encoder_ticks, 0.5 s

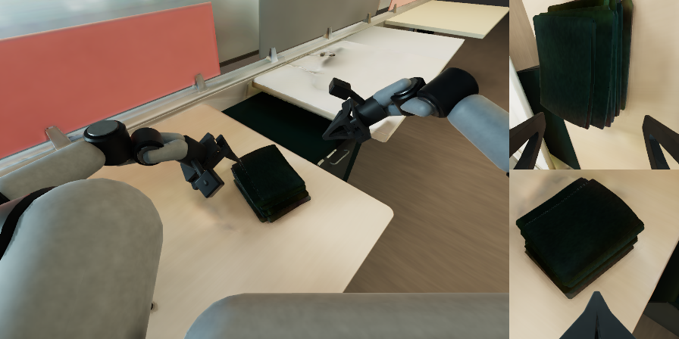R joints -25 50 -13 -122 15 43 -69, 538 -112 198, 15 69 -71, 98 -21 0, 0. L joints -8 75 -7 -129 -24 -36 -48, 463 144 152, 28 -56 -78, -33 70 -63, 79. Torso joints 559. Base. Camera 65 62 546, 71 2 -70, 1 -100 -2
1768,2616,1896,662,2217,2541,1261,0,1953,2900,1965,575,1780,1638,1503,79,559,0,0,2048

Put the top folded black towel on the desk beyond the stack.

1757,2538,1821,701,2163,2544,1296,0,1945,2778,1909,623,1693,1644,1463,29,559,0,0,2048
